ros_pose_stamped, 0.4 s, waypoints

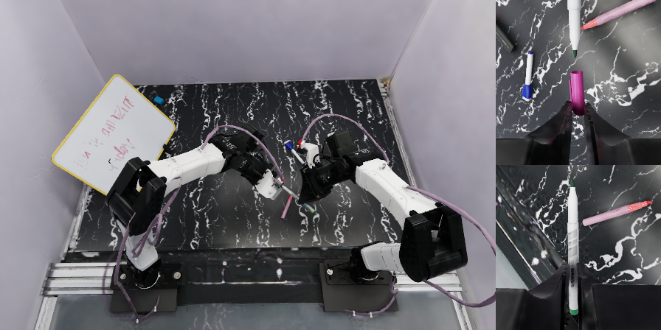R 196 -143 120, 6 66 -75, 61 -61 -49, 9. L 274 -46 115, -4 -66 -75, -62 61 -50, 12. Camera -192 24 970, 51 -1 -86, -1 -100 0
right_pose: {position: {x: 0.1963, y: -0.1430, z: 0.1199}, orientation: {x: -0.887, y: -0.294, z: -0.143, w: 0.326}}
right_gripper: {position: 0.0090}
left_pose: {position: {x: 0.2742, y: -0.0461, z: 0.1152}, orientation: {x: 0.301, y: -0.886, z: 0.325, w: 0.135}}
left_gripper: {position: 0.0124}

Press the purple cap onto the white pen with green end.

right_pose: {position: {x: 0.1958, y: -0.1421, z: 0.1183}, orientation: {x: -0.888, y: -0.297, z: -0.137, w: 0.324}}
right_gripper: {position: 0.0000}
left_pose: {position: {x: 0.2668, y: -0.0522, z: 0.1161}, orientation: {x: 0.299, y: -0.887, z: 0.326, w: 0.134}}
left_gripper: {position: 0.0000}
